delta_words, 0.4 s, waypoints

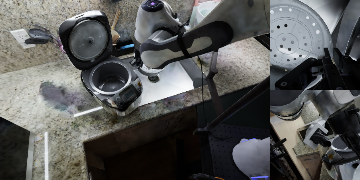R 24 556 505, -8 98 17, -75 5 -66, 10. Camera 876, 0 84 54, 100 0 0

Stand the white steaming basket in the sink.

R right 116 down 109 near 22 ccw 7 tipright 1 close 10
